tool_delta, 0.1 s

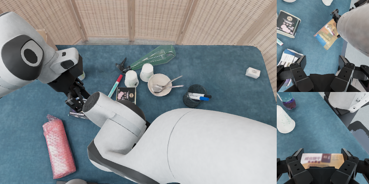R 43 742 67, 51 81 -28, -48 0 -88, 78. L -167 593 190, 43 84 -33, 25 -46 -85, 70. Camera 848, 1 93 37, 100 -1 0

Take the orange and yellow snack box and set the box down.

R505495490489500515500 L509499513489512490501
